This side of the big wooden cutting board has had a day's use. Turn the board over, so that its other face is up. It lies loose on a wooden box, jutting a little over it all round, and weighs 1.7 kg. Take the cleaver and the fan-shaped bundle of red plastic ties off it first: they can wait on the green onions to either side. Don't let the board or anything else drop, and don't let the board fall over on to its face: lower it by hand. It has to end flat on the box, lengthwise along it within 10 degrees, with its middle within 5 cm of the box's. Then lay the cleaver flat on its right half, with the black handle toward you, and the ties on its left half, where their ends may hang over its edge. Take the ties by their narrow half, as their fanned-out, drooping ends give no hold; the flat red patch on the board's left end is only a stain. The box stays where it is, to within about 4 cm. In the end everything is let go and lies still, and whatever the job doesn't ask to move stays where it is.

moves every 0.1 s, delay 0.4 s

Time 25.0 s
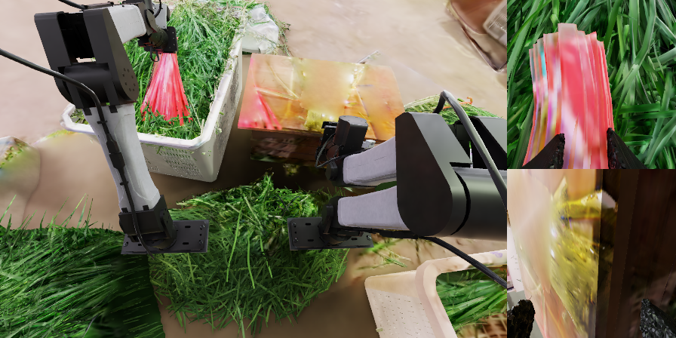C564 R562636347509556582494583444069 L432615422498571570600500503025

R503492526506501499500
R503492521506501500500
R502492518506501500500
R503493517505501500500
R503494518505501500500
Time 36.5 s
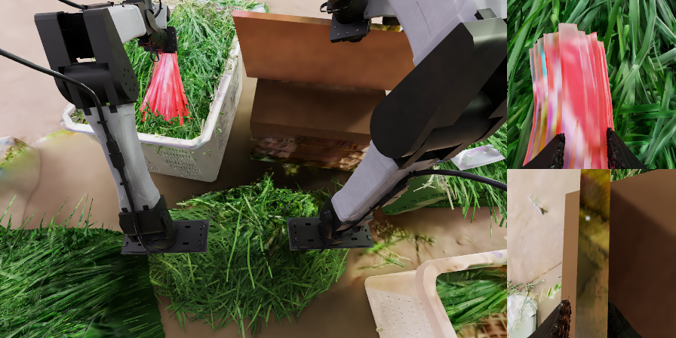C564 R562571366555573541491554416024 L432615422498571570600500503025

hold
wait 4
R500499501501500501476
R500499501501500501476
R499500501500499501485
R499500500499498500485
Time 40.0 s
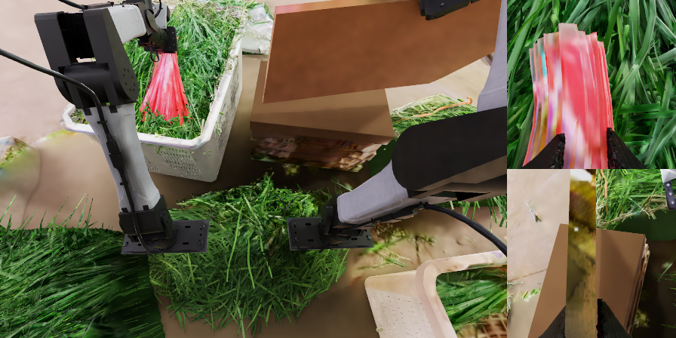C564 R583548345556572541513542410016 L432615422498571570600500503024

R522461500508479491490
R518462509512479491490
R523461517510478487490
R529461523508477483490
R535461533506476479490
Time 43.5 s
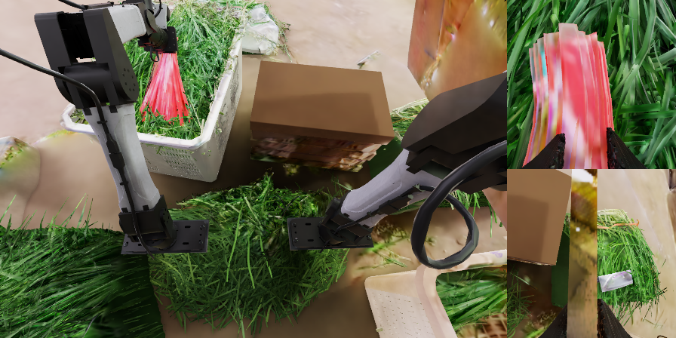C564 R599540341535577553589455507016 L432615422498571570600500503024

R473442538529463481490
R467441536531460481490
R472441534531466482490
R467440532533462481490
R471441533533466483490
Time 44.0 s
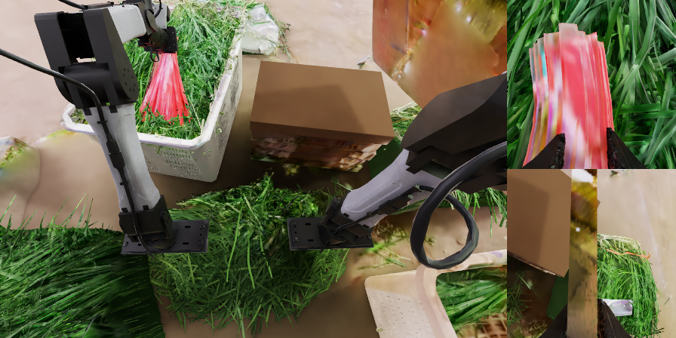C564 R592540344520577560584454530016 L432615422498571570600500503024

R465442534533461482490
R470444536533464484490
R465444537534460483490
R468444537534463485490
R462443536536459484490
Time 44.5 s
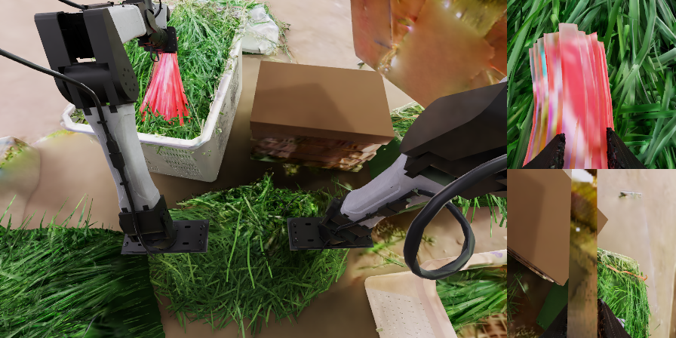C564 R587539343512576564576451543016 L432615422498571570600500503024

R465442535536462485490
R468442535536465486490
R472441535536469487490
R465440535538464487490
R466441534538465487490
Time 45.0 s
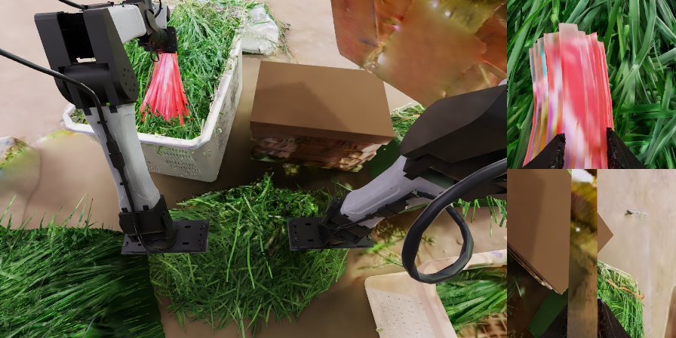C564 R583539343504575566568450554016 L432615422498571570600500503024

R467441534538466488490
R469440535538468489490
R471438536538469489490
R473439536538470489490
R473439536537471489490
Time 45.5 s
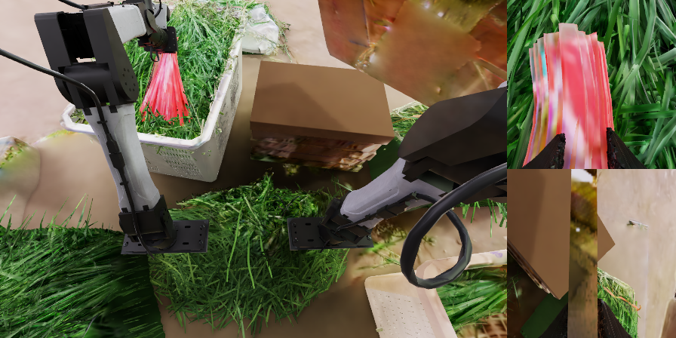C564 R580539343500575566562448559016 L432615422498571570600500503024

R474439536537472490490
R477440538537474491490
R472441539538468491490
R467443541538463491490
R472445541536466492490
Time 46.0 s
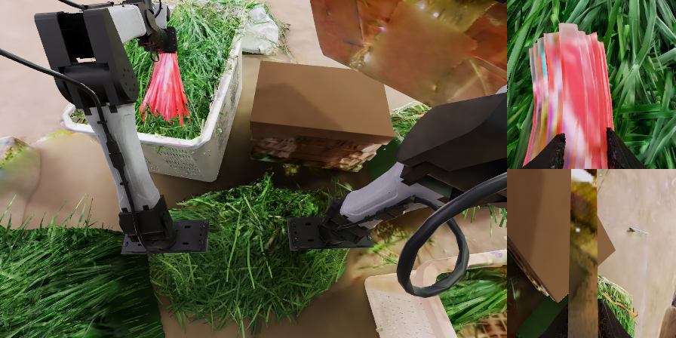C564 R578539342497574567558447561016 L432615422498571570600500503024

R468446540537464492490
R465447539537462493490
R461449542539459494490
R467448540538464496490
R464448543539462497490
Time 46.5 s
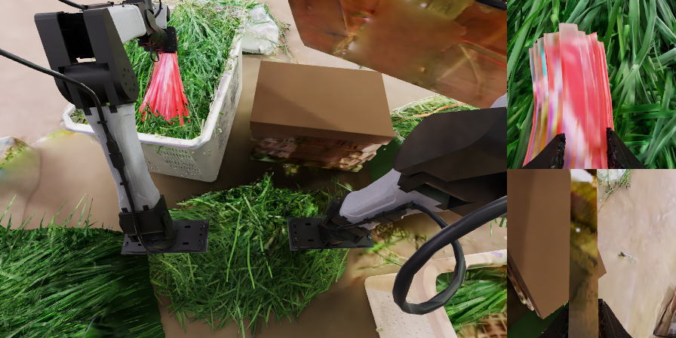C564 R572537343487569571543440567016 L432615422498571570600500503024

R469446539537468499490
R469449550538468499490
R474450549537472501490
R473453559537470502490
R477451553536473503490
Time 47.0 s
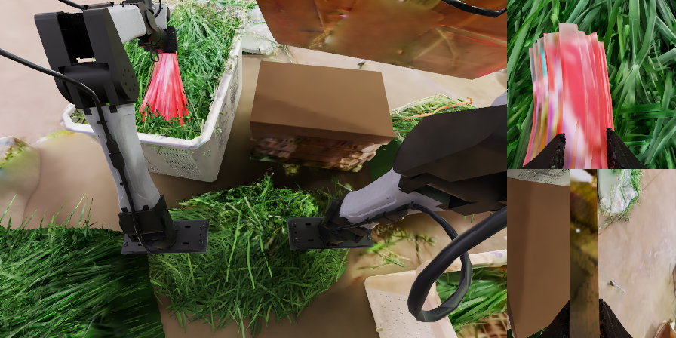C564 R564537346473565571525434571016 L432615422498571570600500503024

R480449547535475503490
R478452556536474503490
R480453553535475503490
R476457564536472503490
R478456558535474504490
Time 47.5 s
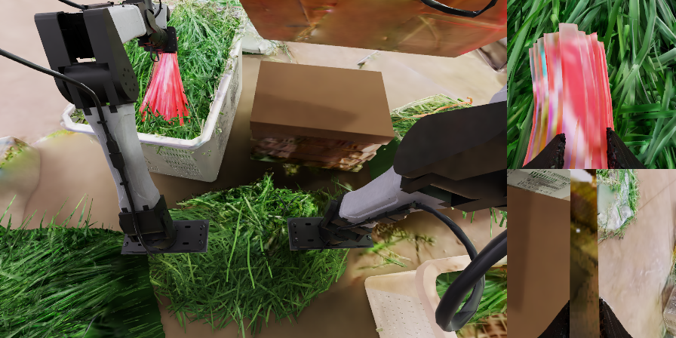C564 R560537351467563570516430570016 L432615422498571570600500503024

R479454554535475504490
R474454557537472503490
R474450550537473503490
R475448545537474504490
R471451551538471503490
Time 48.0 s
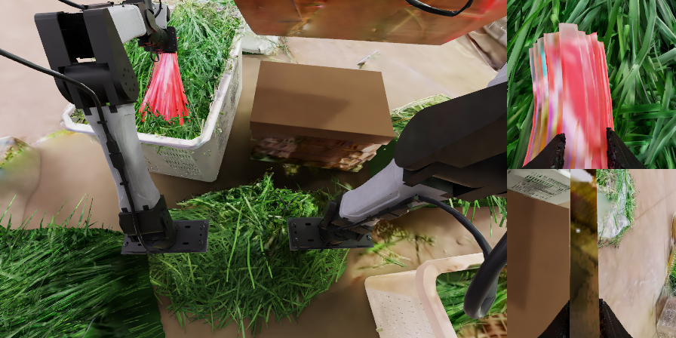C564 R558540359463561570511428569016 L432615422498571570600500503024

R473450546537473504490
R474449543537473504490
R474454543536473505490
R473459544536473505490
R474472542533474507490
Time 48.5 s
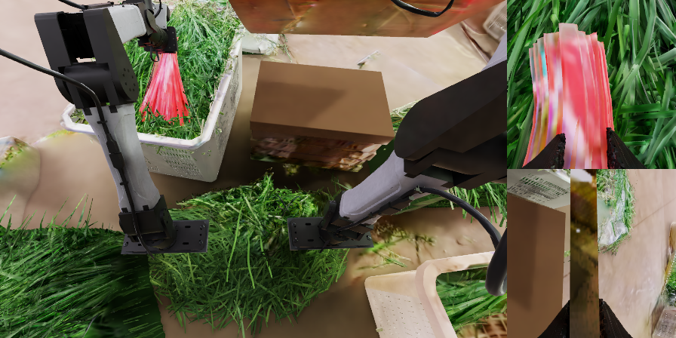C564 R556542366459560569507427568016 L432615422498571570600500503024

R474484540529475509490
R476480535528476510490
R479480527521481511490
R481479524517484512490
R482470525520485511490
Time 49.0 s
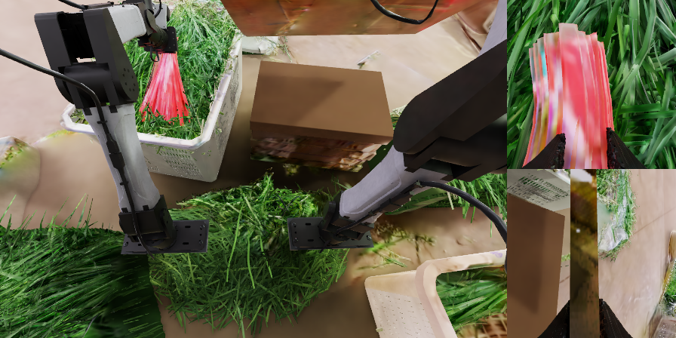C564 R555549372456560567503427568016 L432615422498571570600500503024

R486481525514488512490
R490495524508491513490
R488494524508491514490
R496500522505494513490
R501501520503497513490
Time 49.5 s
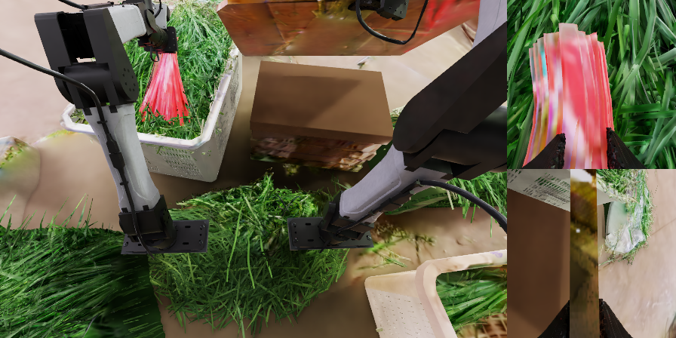C564 R555559373455565562504433574016 L432615422498571570600500503024

R504499520504498513490
R500492522507497513490
R503496521506497512490
R505499521504498511490
R508502520503500511490
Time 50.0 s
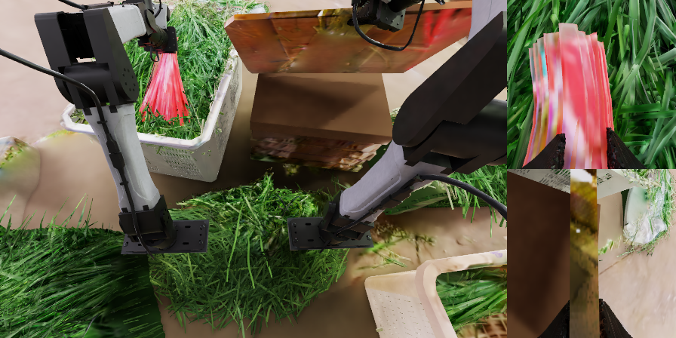C564 R558566372459572556506441580016 L432615422498571570600500503024

R508504519502500511490
R506504519501500510490
R505504518501500510490
R504505517501500510490
R504505516500500510490
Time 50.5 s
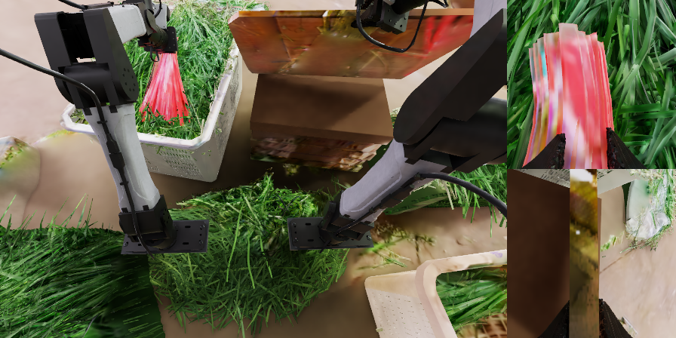C564 R561567372461573556509442581016 L432615422498571570600500503024

R503506516500500510490
R501505516500499511490
R500504516501499511490
R498503516501498512490
R496502515501497512490
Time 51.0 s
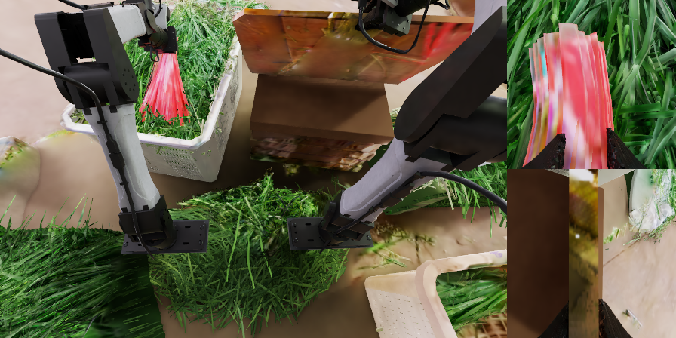C564 R563569373464575556511444582016 L432615422498571570600500503024

R496501515502497512490
R495501515502497512490
R495501515502497512490
R494501514502497512490
R494501513502497512490
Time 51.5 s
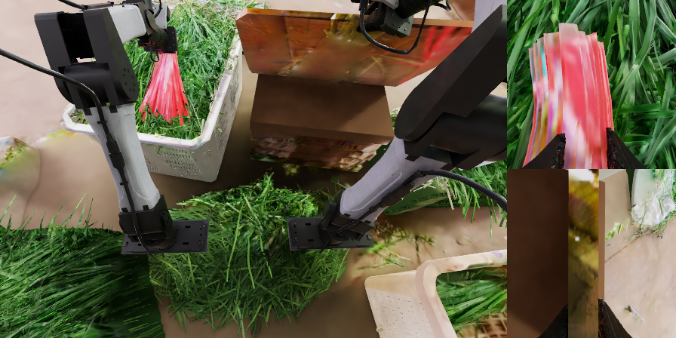C564 R565570373465576555512445583016 L432615422498571570600500503024

R493501511502497511490
R491502508502497510490
R491502506502498508490
R491502505501498507490
R491502505501498506490
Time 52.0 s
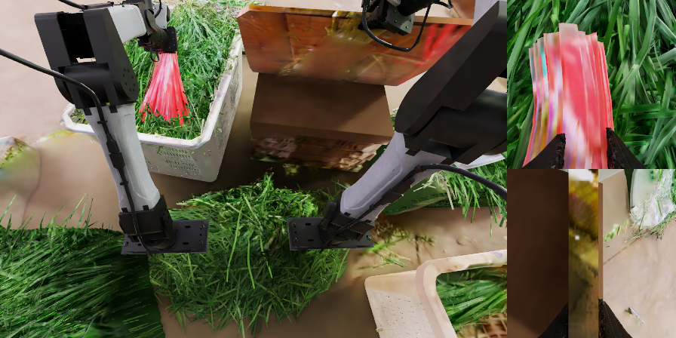C564 R566570375463575555513445583016 L432615422498571570600500503024

R492501504501498506490
R492501503501498505490
R493501502501499504490
R493501502500499503490
R494501501
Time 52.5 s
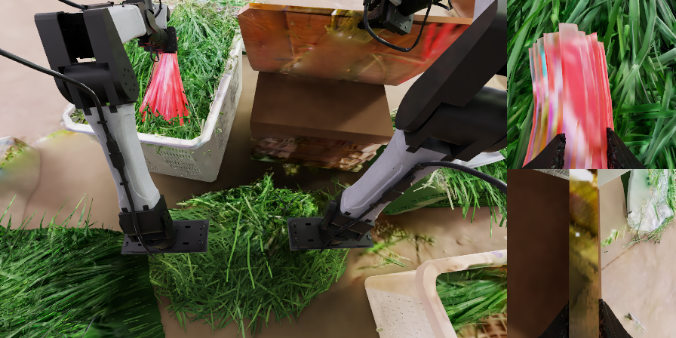C564 R566570376460573556514445582016 L432615422498571570600500503024

R495501500
R497501499
R498500499
hold
hold
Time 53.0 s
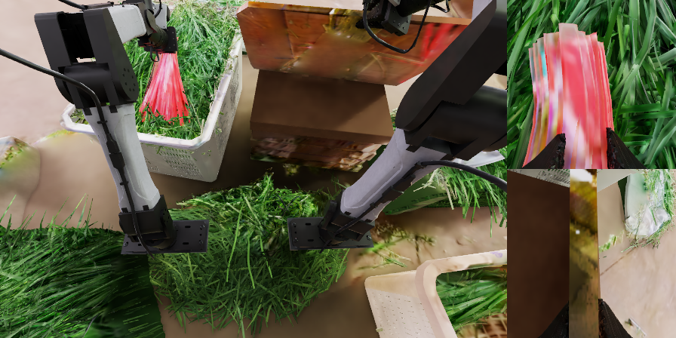C564 R565570377457571556516444582016 L432615422498571570600500503024

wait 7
R502503498503503496507
R504505498507505493500
R503509491510507491500
R504512487511508488500
R505515482512509486500
R506516479512511484500
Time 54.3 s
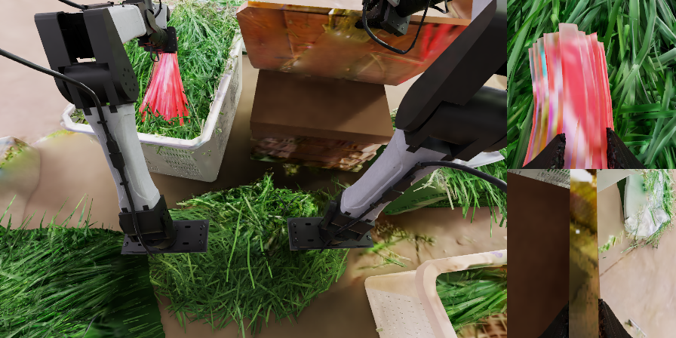C564 R565570377457570557516444581016 L432615422498571570600500503024

R507519475513513482500
R509520473513515482500
R511521473514516482500
R513519475515518483500
R511519475516518484500
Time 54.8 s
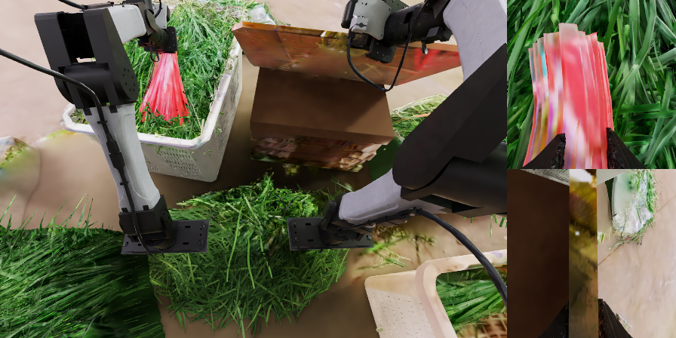C564 R561578368463564568516432572016 L432615422498571570600500503024

R510518475516517485500
R509518477517514487500
R509517478518512488500
R513519481515510489500
R516520482511510490500
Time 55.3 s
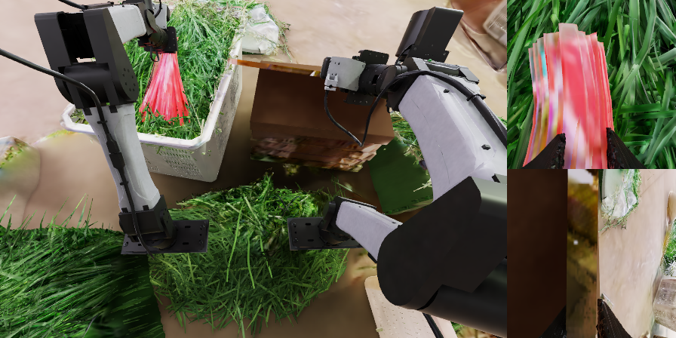C564 R557591356477556580512420559016 L432615422498571570600500503024

R519518485508509491500
R520521486504509492500
R520526487500508493500
R522529488498508493500
R523534488496508494500
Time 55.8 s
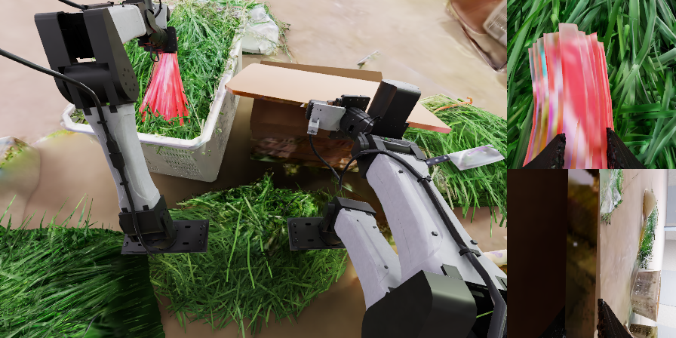C564 R554604346481544588509412546017 L432615422498571570600500503024

R525536491494509494500
R525538493492510494500
R526538498491511494500
R526540501490511494500
R526542503488511495500
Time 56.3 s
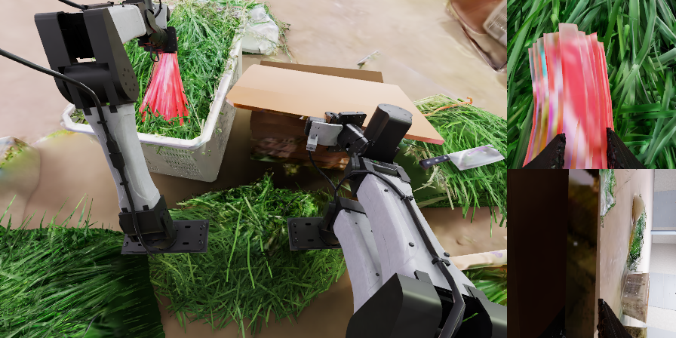C564 R555610343480538590507409540017 L432615422498571570600500503024

R526544504487512495507
R526545503486512495500
R526545502485513495500
R526545502484513495507
R526546502483514495500
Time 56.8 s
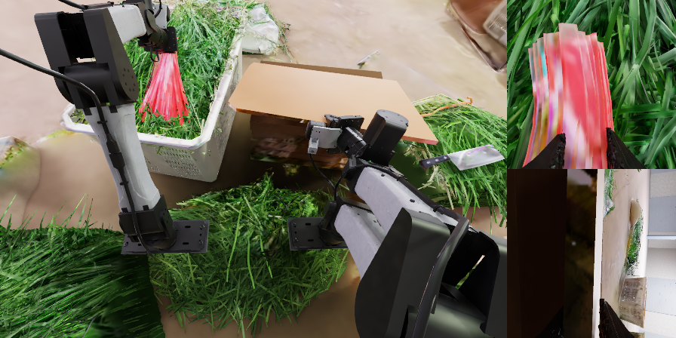C564 R556616346477537590506408539019 L432615422498571570600500503024

R528546503482514495500
R530545505482515495507
R529545506482515495500
R528546506481515495500
R528545505482515494507
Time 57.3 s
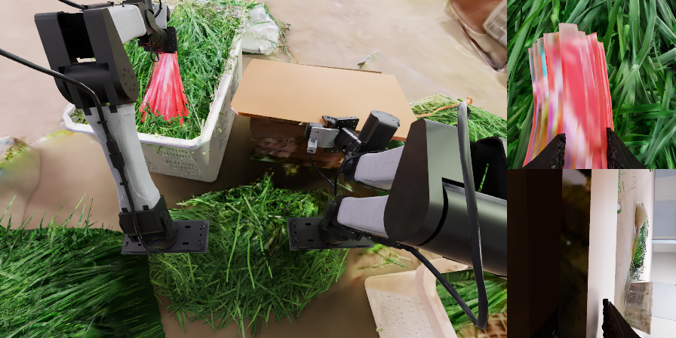C564 R557623350475539589506409541023 L432615422498571570600500503024

R528545505481516494500
R527543501483516494500
R527541497484516494507
R526542492485517494500
R526543490485517494500
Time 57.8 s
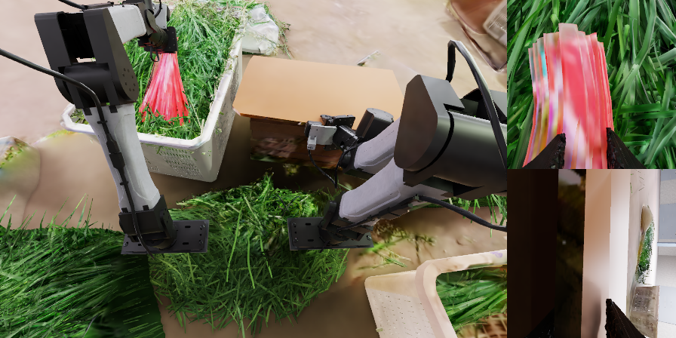C564 R558629356473541587505410544027 L432615422498571570600500503024

R526539490485517494500
R524538488484516494500
R522538485483515495500
R519539484483514496500
R517541483482513497500
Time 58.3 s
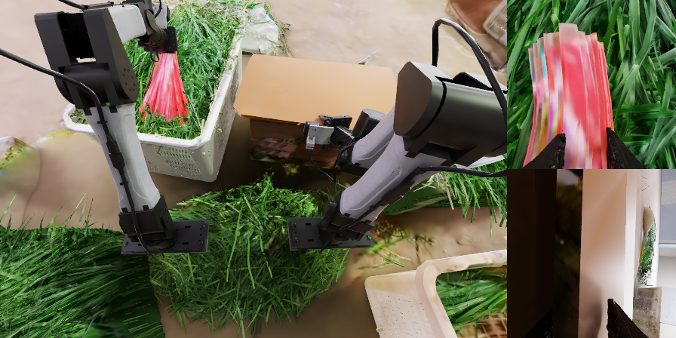C564 R558633358472541587505410544029 L432615422498571570600500503024

R515542482482512498500
R516542481481512498500
R516541481481512497500
R516540481481512498500
R516540481481512498500
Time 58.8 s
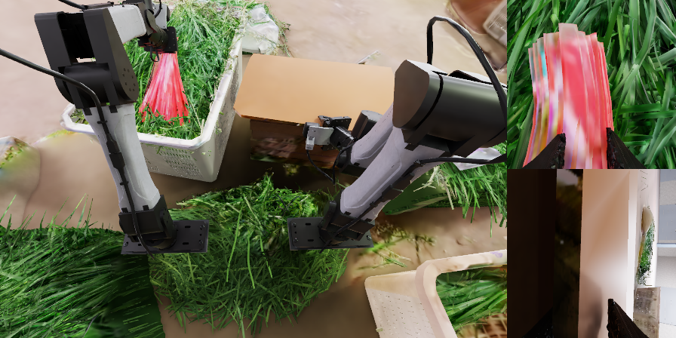C564 R558633358472541587505410544029 L432615422498571570600500503024

R516540481481512498500
R516540481481512497500
R516539481481512498500
R515539481481512498500
R514538481481511498507
R513537481482511498500
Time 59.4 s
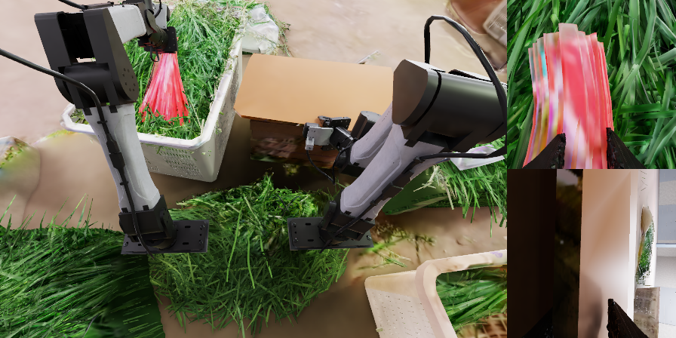C564 R558634359472540587505410543029 L432615422498571570600500503024

R513536481482511498500
R512532482484510498500
R512531483484510498500
R512529484485509498500
R512527485486509498507
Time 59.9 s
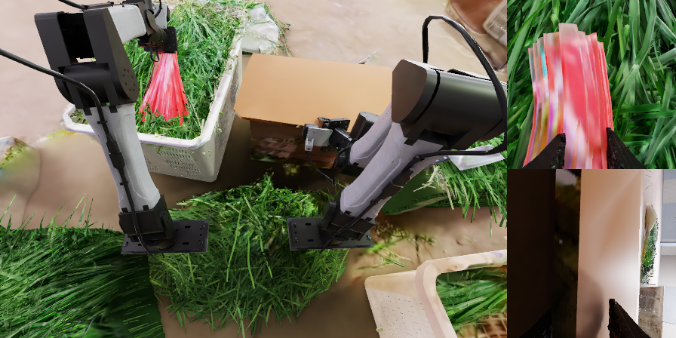C564 R558636358473542587506411545030 L432615422498571570600500503024

R512526486487509499500
R511525486487508499500
R509518490490506499507
R508516491491506500500
R507514492492505500500
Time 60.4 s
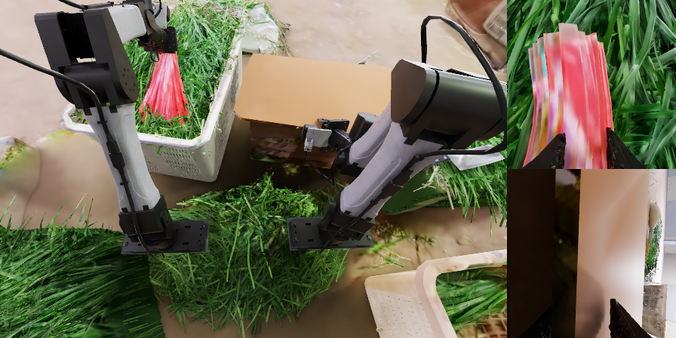C564 R559637357475545586506412548032 L432615422498571570600500503024

R504507496496503500507
R503505497497502501500
R503505497497502501500
R503505497497502501500
R502505497497502501500
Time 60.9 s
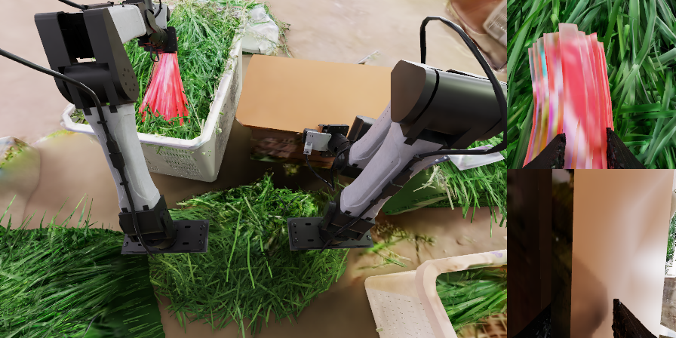C564 R561642355480552583506416554035 L432615422498571570600500503024

R502505496497502501500
R502505497497502501500
R502504497497502500500
R503504497497502500500
R502505497497502501500
R502504498
R502504498
R502503496497501501530 L504487495
R501501495497501501530 L507474489
R499495498499500501518 L510461483
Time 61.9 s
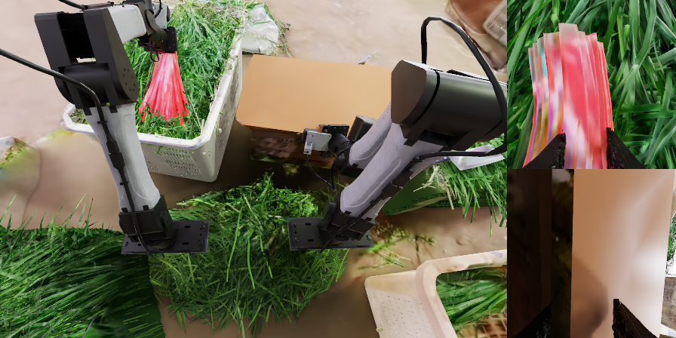C564 R561642355480552583506416554035 L432615422498571570600500503024

R496488504503498501500 L509459484
R493483503502496503500 L512450483
R491478502502495504500 L514448481
R489474501502494504500 L515446479
R486475505504492504500 L511452484
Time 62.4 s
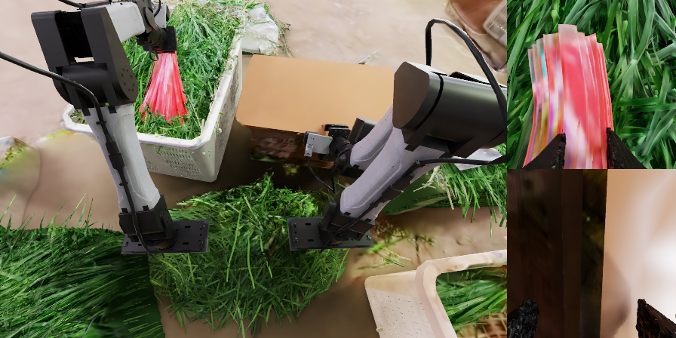C564 R563644352485559580508420560065 L432613420499572569600500503024

R484464507504491505500 L513439481
R484451509503490505500 L515429476
R486438513502492506500 L520421470
R488444520506491505500 L517434475
R489447518503493507500 L518438472
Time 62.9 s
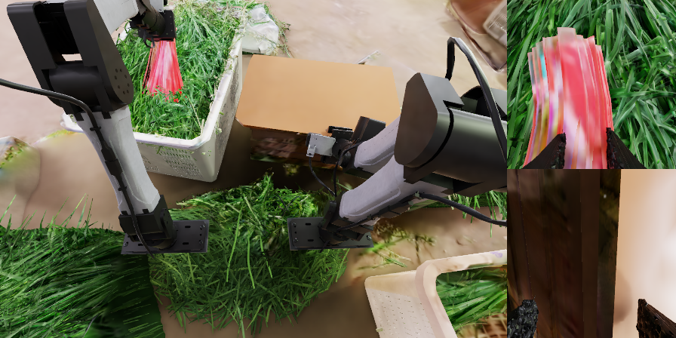C564 R565644346490567573512428568066 L436600415499573569600500502024

R492456514502496508500 L523455472499499500490
R499449519506500508500 L530462471497500500490
R501448525511501507500 L531467473
R504455525513504509500 L534472474499501500490
R507458526515507509500 L535477475499501501490
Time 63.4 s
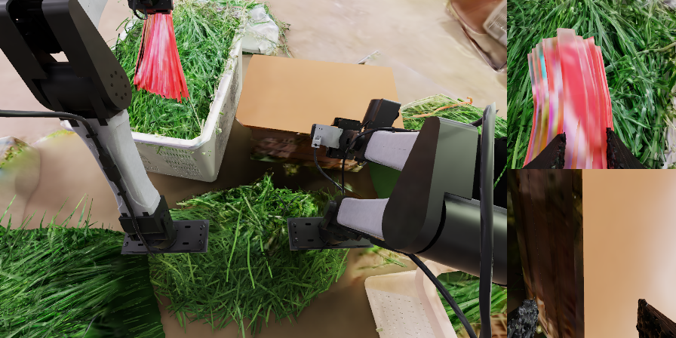C564 R565634343490576565515437576066 L443579410499571571600500501024

R511457528517509509500 L538480476500501501490
R506455533519505507500 L527482481
R507453536520505506500 L526484482501500500490
R510452536521506506500 L527486481500500500490
R515452536521509506500 L533488479499500500490
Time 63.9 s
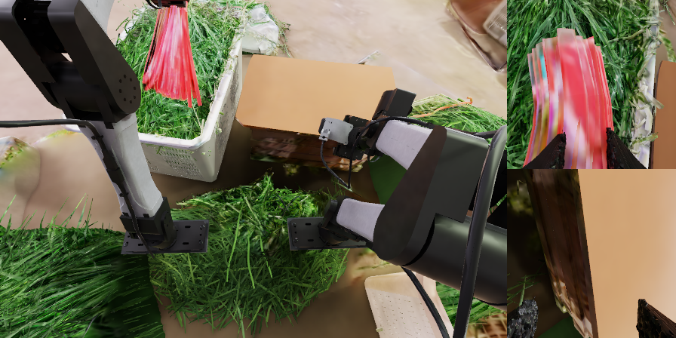C564 R571631339495581558528446579066 L457574404502574567600500497024

R511452537521505505500 L528489481
R511452537521505504500 L530488481500501500490
R513452537521506504500 L529487482500500501490
R517453536521509505500 L534487481500501501490
R512454537521506504500 L527486484
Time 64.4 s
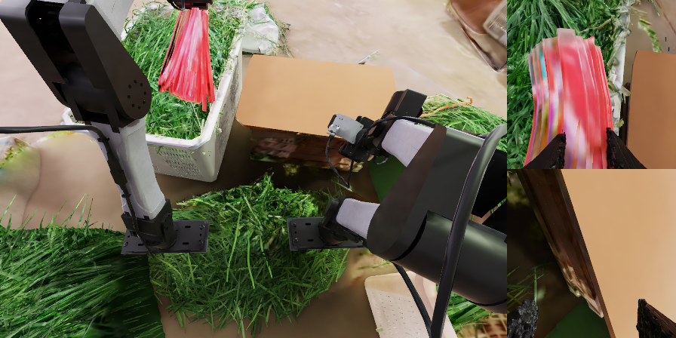C564 R577631337502582556545449573066 L472574400504575566600500493024

R514454537521506504500 L528493487
R516455537521507504500 L527501488499499501490
R521455537520510504500 L531506488
R522456537520511504500 L536514488498500501490
R522457536519511504500 L535523490
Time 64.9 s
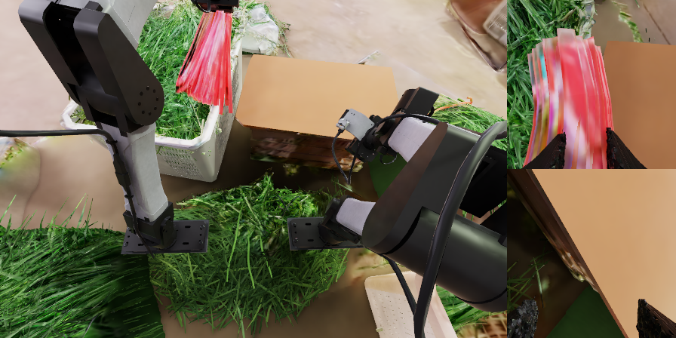C564 R583629337508583556557450565066 L486573395508576565599500488024

R523458535519511504500 L532532493498498501490
R523458536519511504500 L531539496498497502490
R524459536519511504500 L532537499501497501490
R524459536519511504500 L533534502503497500490
R519461537520507502500 L523526504503496500490
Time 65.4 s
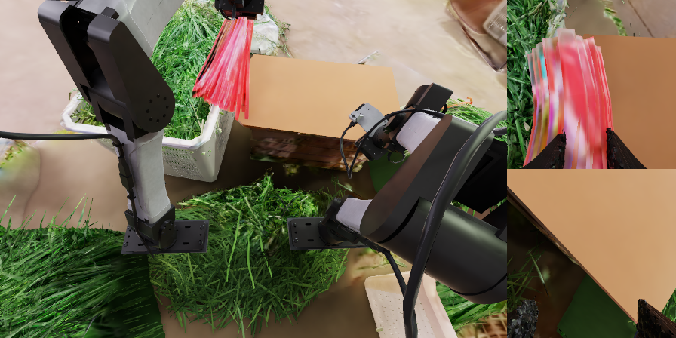C564 R590627336517583553571452552066 L499573390510576564599500485024

R519461538520507502500 L523525505503496499490
R521461537519508502500 L525527505503496499490
R525460538519510502500 L530533502503497500490
R521460539520506500500 L525530502502498501490
R522462538520507501500 L525532502502498501490
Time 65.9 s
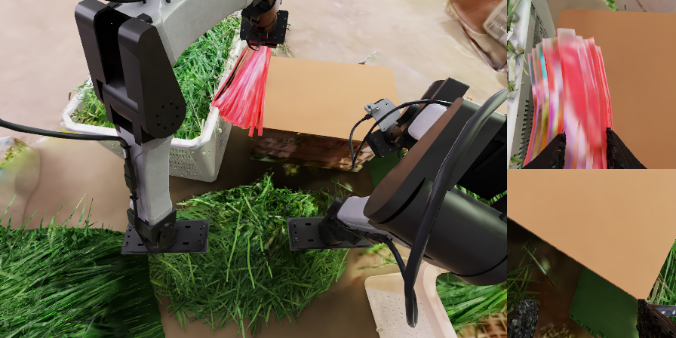C564 R598625334524584548583456536066 L511587385509579561599501484024

R524463537519509502500 L524532505502497500490
R528461538519510501500 L525533506502496500490
R532460538519513501500 L524540510502497501490
R534461536519516502500 L521542515502497501490
R530464536518512501500 L514531517503497500490
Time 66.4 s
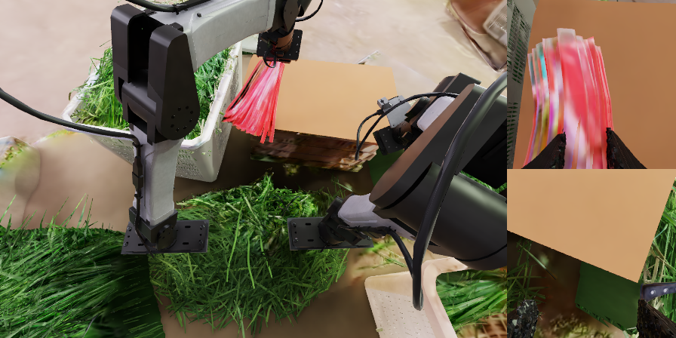C564 R604624333529586542590460520066 L522597385509578562599501485024

R530466535518513501500 L509528524503497500490
R531468535518514502500 L507524530504498499490
R529469536518512501500 L505520528504498499490
R531471537518514500500 L503527529
R532475536518515501500 L501530532
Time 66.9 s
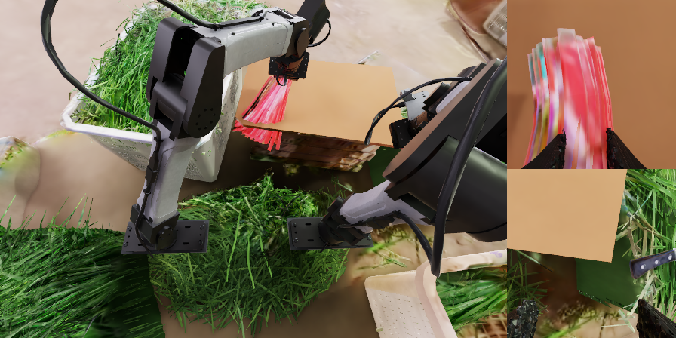C564 R614621332534588534593464499066 L529613387507579561599502486024

R529476537518512500500 L502522530
R533479536518515500500 L502522530
R535481537518518500500 L502522530
R540484537518521501500 L504521529503502499490
R542486536518523501500 L502523526
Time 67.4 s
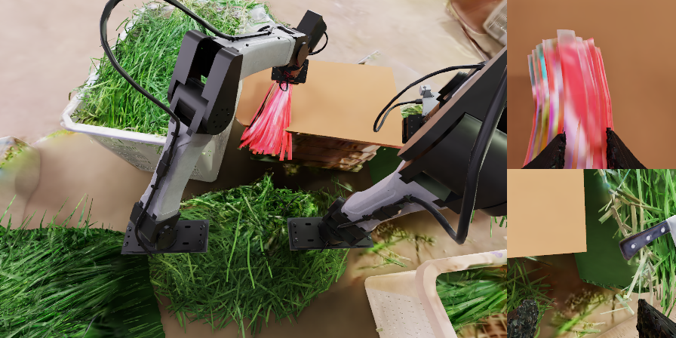C564 R621621331536590523592469478066 L532623395506578562599502488024

R542488535517524502500 L500523522
R542489535517524502500 L501520522
R541491535516525502500 L501513517
R540493533516525502500 L501507512
R540495532515525502500 L500505508
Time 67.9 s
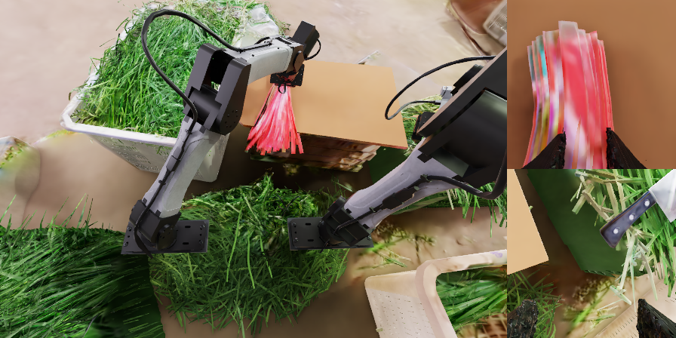C564 R631624330536593511584472454066 L532633404506578562599502489024

R540497531515526502500 L500505507
R540498531515526502500 L500505507
R538501530514526502500 L500505507
R537502529514526503500 L500505506
R536504528513527503500 L499505503
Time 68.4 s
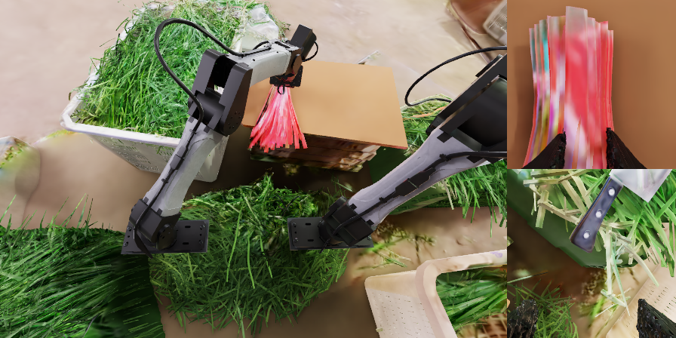C564 R643626330532595497565476428066 L532636407506578563599501488024

R534508528513524502500 L499504501
R528511527513520502500 L499504499
R521511527513515501500 L499504499
R517511529513510500500 L499504499
R516509531514507498500 L499504499
